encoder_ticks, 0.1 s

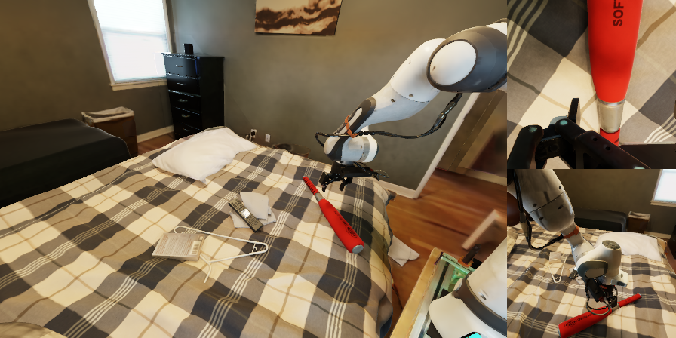R joints -8 30 -16 -125 20 155 -12, 511 -246 133, 4 0 -100, 49 87 2, 88. Camera 173 565 691, 64 -58 -51, -64 -76 6
1954,2387,1865,631,2280,3815,1911,88

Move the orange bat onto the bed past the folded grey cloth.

1979,2366,1839,606,2254,3792,1945,88
